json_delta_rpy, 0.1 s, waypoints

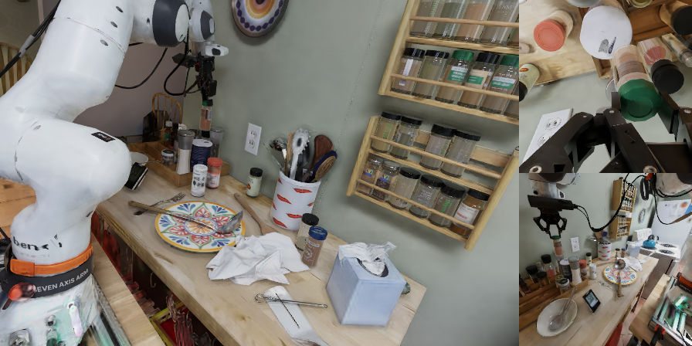R 603 442 306, 20 -4 -98, 18 98 -1, 41. Camera -88 -514 523, 69 62 -38, 71 -68 18

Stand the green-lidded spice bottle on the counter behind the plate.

{"arm": {"position": {"x": -40.6, "y": -99.8, "z": 0.0}, "rotation": {"roll": 0.1, "pitch": 0.0, "yaw": 7.0}, "grip": 0.01}}
